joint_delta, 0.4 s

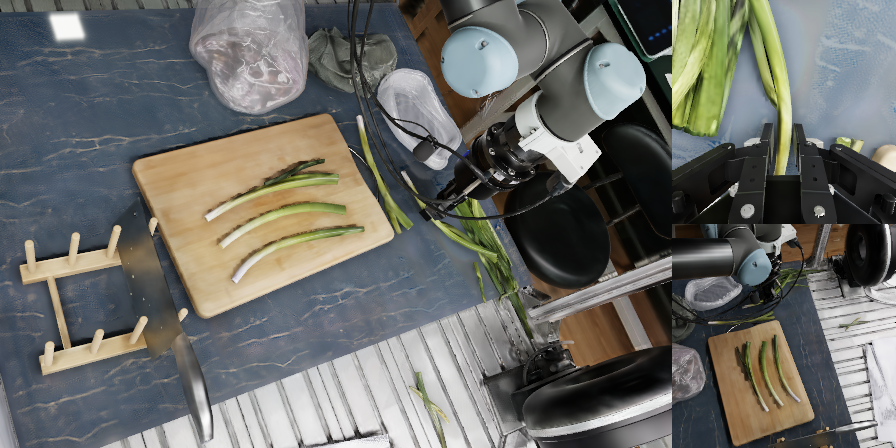R joints 14 -64 86 -111 -89 -7, 603 252 17, -1 0 -100, 38 -92 0, 21. Camera 788 -391 762, -23 51 -83, 39 83 40

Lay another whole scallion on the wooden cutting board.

R499495495508500499479
